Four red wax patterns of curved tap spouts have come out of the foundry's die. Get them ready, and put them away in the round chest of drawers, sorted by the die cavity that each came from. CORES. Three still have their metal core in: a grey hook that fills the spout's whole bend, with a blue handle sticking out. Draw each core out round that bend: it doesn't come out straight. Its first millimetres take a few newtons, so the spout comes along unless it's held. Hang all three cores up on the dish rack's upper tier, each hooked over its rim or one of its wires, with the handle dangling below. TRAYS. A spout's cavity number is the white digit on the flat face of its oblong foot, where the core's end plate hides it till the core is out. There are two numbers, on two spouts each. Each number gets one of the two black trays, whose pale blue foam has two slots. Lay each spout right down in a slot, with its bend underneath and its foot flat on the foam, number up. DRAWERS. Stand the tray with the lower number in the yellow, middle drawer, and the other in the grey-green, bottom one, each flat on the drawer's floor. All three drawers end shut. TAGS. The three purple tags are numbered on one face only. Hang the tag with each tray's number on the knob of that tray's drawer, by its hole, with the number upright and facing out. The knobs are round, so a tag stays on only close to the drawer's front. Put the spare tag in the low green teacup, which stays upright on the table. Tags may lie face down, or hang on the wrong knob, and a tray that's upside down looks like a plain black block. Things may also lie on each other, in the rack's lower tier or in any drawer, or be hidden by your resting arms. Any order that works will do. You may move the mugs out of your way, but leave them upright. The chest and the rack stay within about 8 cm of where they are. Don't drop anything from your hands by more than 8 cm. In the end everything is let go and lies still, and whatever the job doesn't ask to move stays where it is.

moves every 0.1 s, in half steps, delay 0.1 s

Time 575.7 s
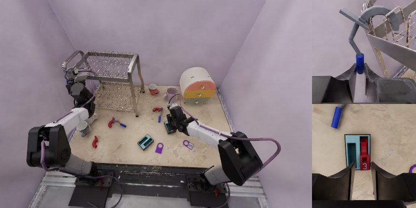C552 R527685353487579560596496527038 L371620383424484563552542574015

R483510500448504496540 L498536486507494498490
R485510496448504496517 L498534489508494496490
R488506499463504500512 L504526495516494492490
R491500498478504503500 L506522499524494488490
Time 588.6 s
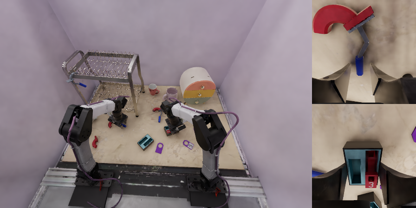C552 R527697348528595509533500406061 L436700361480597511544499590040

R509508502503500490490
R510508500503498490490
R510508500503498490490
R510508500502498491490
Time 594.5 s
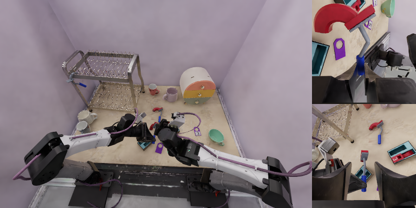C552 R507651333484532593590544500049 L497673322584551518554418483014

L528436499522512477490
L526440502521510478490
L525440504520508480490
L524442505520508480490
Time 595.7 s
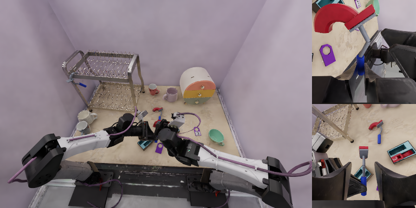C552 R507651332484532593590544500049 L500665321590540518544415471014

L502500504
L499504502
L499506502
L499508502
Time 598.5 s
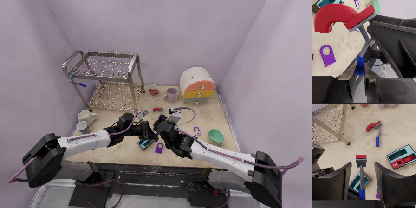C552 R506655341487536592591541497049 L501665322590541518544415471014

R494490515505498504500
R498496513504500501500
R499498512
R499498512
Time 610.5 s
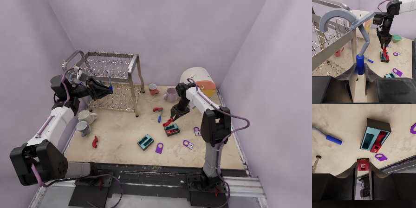C552 R529675356487599496552503415022 L440613366592500540540495408015

R546508489495534486490 L486496552494486495490
R538510486496528489490 L489494552498486496490
R531512488497520490490 L491498548498486496490
R526510489500514493490 L496498542500486497490
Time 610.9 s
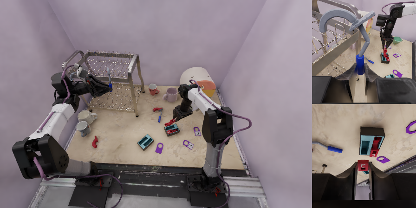C552 R533677356491599494541498409022 L439613370591500540540491409015

R523510490500510493490 L497496540501488498490
R521510488501510496490 L500494540501488498490
R520510490501508496490 L500494540501490498490
R520510490501508496490 L500498540501490498490
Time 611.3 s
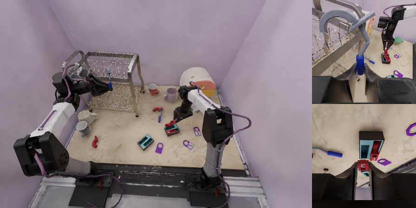C552 R534681356492600494538497407022 L439614372591500542541490410015

R520504490501506496490 L500498537501490498490
R520500490501506496490 L500496533501490498490
R520496490501506496490 L501494528504490498490
R520494487500506497490 L501492528504490498490
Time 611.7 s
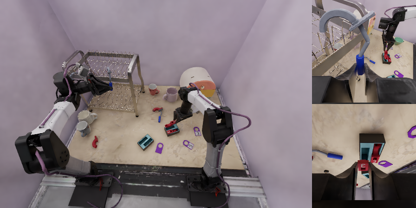C552 R534682356492600495537498407022 L438614374591500542541489410015

R520494487498506496490 L501492528504490498490
R521494486498506496490 L502494527501490498490
R517492488498504496490 L502496524501490498490
R510494490 L500494517501492498490
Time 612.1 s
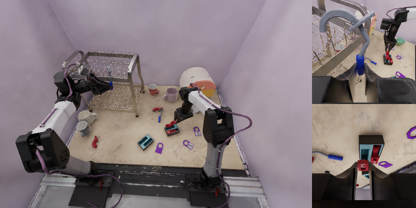C552 R535682356493600495536498407022 L439614375590500543543490410015

R505496494 L498494509
R500502493 L499496504
R500504493
R500504493
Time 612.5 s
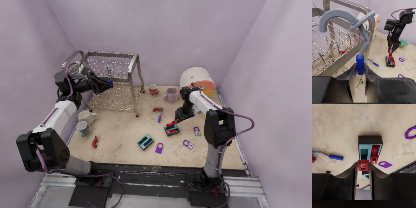C552 R536681356494600497535499406022 L439613377589499546546490412015

R499504494
R501504496
R500504497
hold
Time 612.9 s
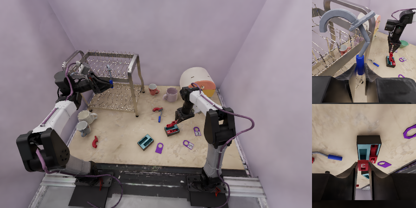C552 R536681355494600495535498406022 L439613377589499547546490412015

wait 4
R500508500
R500514500
R499518502
R498520506
R497522510
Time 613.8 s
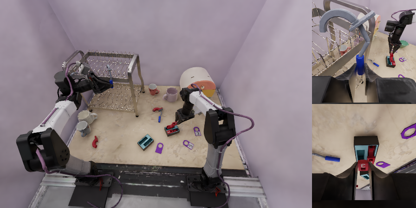C552 R536682354494600493535496406022 L439613377589499547546490412015

R497524510506498502490
R498526513
R496524515506498502490
R497520518506498502490
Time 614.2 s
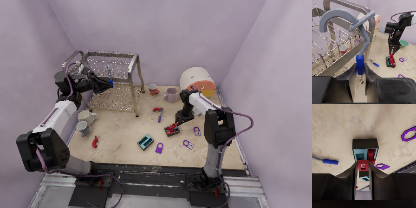C552 R537685353494600493535495406022 L439613377589499547546490412015

R495520516506498502490
R496526515
R495530514
R500500500500500500490
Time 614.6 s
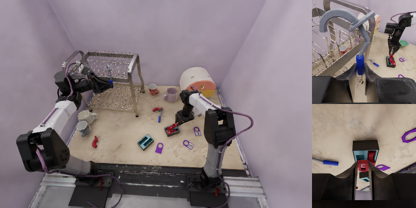C552 R537686353494600493534496406022 L439613377589499547546490412015

R500500500
R500498500
hold
R498486506504498498490 L502504497
R496472509505496496490 L505508494
R493464512508494496490 L507514490
R492458514509492494490 L508520489
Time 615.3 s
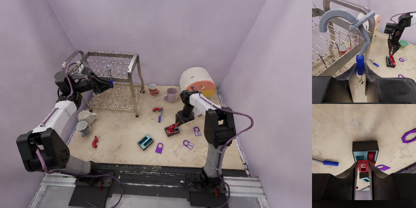C552 R537686353494600493534495406022 L439613377589499546546490412015

R488468516510492497490 L507528488
R489480514508494499490 L504532488
R492494511508496499490 L501534488
R493502512508496499490 L501538488
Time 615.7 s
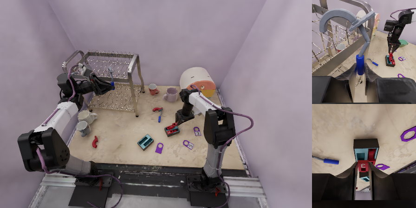C552 R537684354496600494535495407022 L440616377589499545545490411015

R493502512507496500490 L501546488
R492502511507496500490 L501554488494498501490
R490500513509496502490 L500560490488498499490
R490500513507496500490 L500568490484498498490
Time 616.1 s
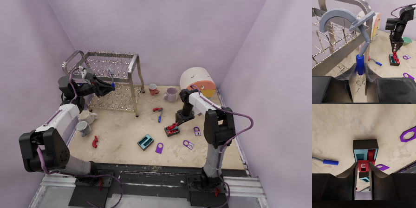C552 R537685353497600494535495407022 L440618376589497545545499411015

R492498511507496500490 L499574492481498498490
R492496511507496500490 L496570495482498497490
R492496511507496500490 L492548504498500503490
R493496510506496502490 L488538509510502507490
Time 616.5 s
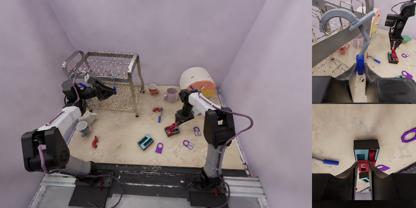C552 R537685354497600494536496407022 L441625376589499545545493411015

R497496508 L482530514519502512490
R499496504 L480530513520504513490
R499496502 L482526511520504513490
R500496500 L484518508519504512490
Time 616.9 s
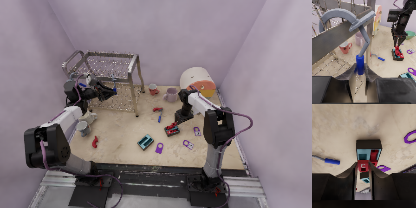C552 R536685355496600496537498407022 L439629378590500543543502410015

R500496500 L483510510522504511490
R500496500 L482510511523504512490
R500496500 L479510514525506514490
R500496500 L480510510522504511490
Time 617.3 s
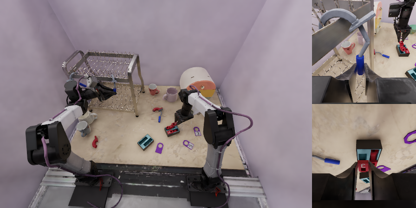C552 R536685355496600496538498407022 L439630379591500541541514410015

R500496500 L482508507514502508490
R500496500 L486508502506500505490
L487506500
L487506500
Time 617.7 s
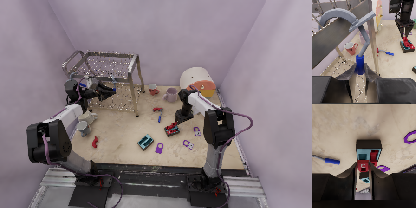C552 R536685355496600497538498407022 L438630380592500539538521410015

L487506500
L489506502
L492504501
L496504499
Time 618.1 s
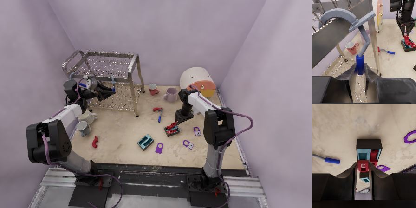C552 R536685355496600497538498407022 L437630380592500540539522410015

L498504499
L500504500
L500504500
L500504500
L500504500
L500504500
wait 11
R499504502
R499510504
R499514504
R499518504
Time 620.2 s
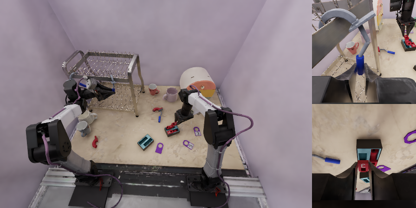C552 R536685355496600497538499407022 L436630380592501540539522410015

R499522502
R500528500
R500534497
R500540493
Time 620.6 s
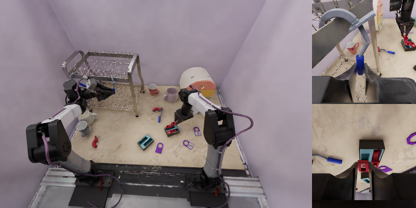C552 R536685356496600499538501407022 L436630380592501540539522410015

R502538491
R502540491
R500540493
R500542493
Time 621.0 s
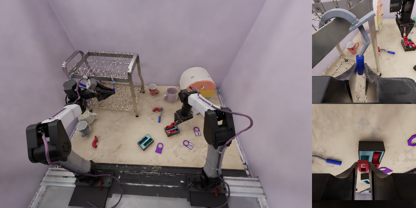C552 R536687356495600499538501407022 L436630380592501540539522410015

R501544496
R501544496
R500544493495500496490
R500542493492500497490
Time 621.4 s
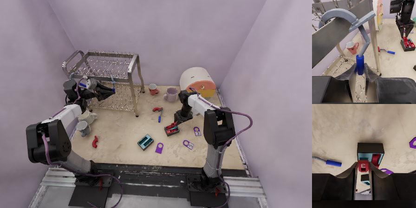C552 R535688356495600500538502407022 L436630380592501540539522410015

R502540491492500497490
R502536491492500497490
R502536491492500497490
R501536488492500497490
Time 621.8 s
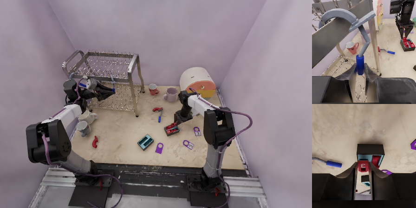C552 R535689356495600501538503407022 L436630380592501540539522410015

R501534488491500496490
R501532488491500496490
R500520493494500498490
R501508496
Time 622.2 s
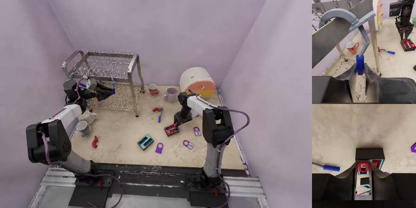C552 R535692356495600498538500407022 L436630380592501540539522410015

R500500500
hold
R500498500
R500496500
R500494500
R500492500
R502492501
R500492503502500501514 L500502500500500500527
R500492503502500501512 L500502500500500500527
R500492503502500501510 L500500500501500498524
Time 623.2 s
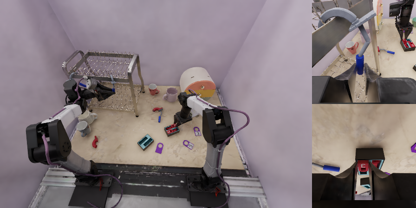C552 R535692356495600498538500407028 L437632380592501540539520410027

R502492501 L498482506510500503500
R502492501 L498476506515500504500
R500494503 L498476506516500505500
R500494503 L498476506515500504500
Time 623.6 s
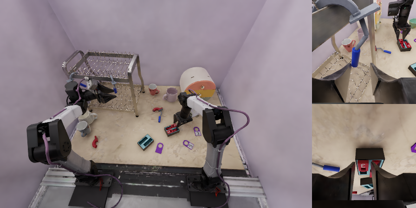C552 R535692356495600498538500407033 L437634379592502540539515409040

R500474503 L498476506515500504500
R500454503 L498478506513500502500
R499430502 L487482500510500503500
R499412502 L476492492
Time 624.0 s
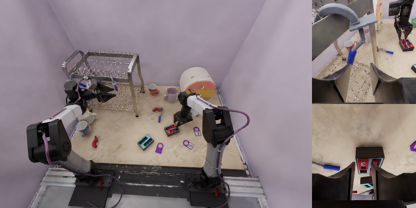C552 R535690356495600498538500407033 L436631380592501540539521410040

R489414484514492498500 L466498485
R480420470526486495500 L464500478
R472428457538480493500 L473502472498502499500
R467438458544474491500 L480504467
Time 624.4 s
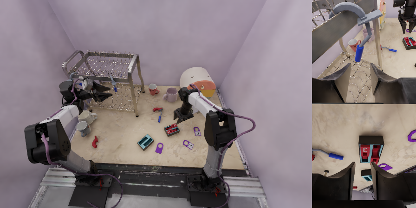C552 R534680354495600503540505408033 L430631380591500542541523412040

R469450472550474490500 L505516456487496498500
R473458482553476490500 L526528445478490496500
R474462488553476490500 L551540438470482497500
R476460492552478491500 L563554442466474499500
